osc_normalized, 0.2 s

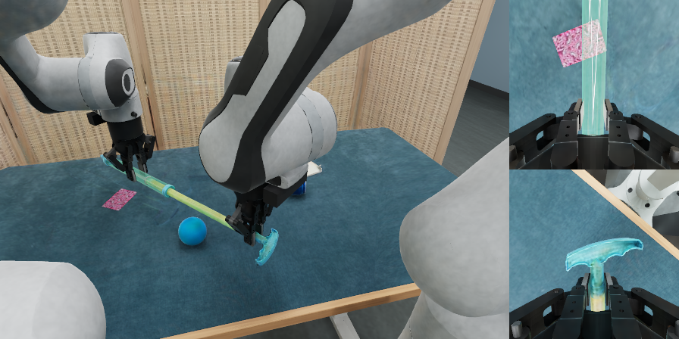R 284 -59 116, 0 0 -100, -61 79 0, 16. L 581 172 110, 0 -1 -100, 62 -78 1, 24. Camera -147 54 543, 82 -22 -53, -26 -97 0

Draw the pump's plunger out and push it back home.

[0.003, 0.003, -0.001, 0.000, 0.000, 0.000, 0.99, 0.000, 0.000, 0.000, 0.000, 0.000, 0.000, 1.00]
